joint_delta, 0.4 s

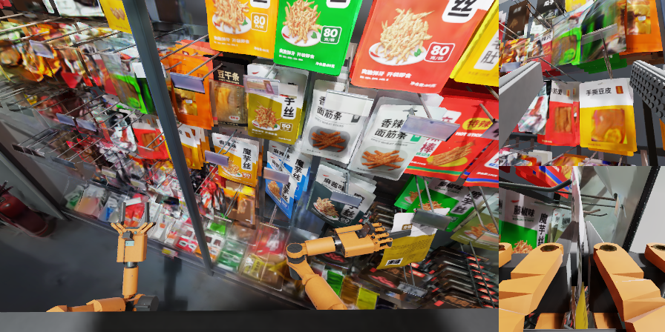R joints 119 -104 -92 -29 74 -104 -76, 401 -462 129, 9 -98 17, -97 -5 25, 2. L joints -101 -92 131 -12 -38 -106 10, 537 384 91, 81 1 59, 1 -100 0, 72. Torso joints 17. Base. Camera 53 -1 763, 70 -1 -71, -1 -100 0

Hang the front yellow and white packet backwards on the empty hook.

R514503503516502501504498 B500500500
